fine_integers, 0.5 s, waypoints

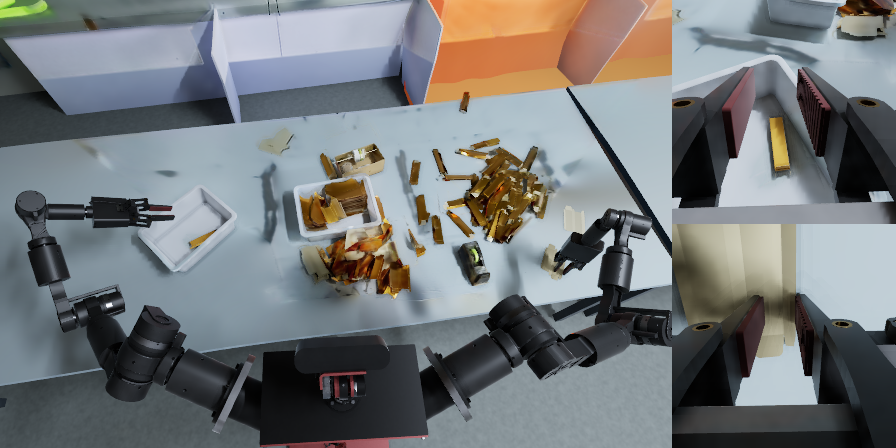R 349 -859 19, -6 -12 -99, -51 -85 13, 23. L 534 553 239, 28 -78 -56, -94 -34 0, 30. Camera -120 15 1313, 48 -2 -88, -5 -100 0
34859,-85913,1929,29038,-7965,-481,2320,53449,55313,23919,19511,-13733,10318,3024

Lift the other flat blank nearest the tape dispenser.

35105,-85570,2199,27469,-7384,-1136,1789,53400,55197,23781,19512,-13707,10270,2912
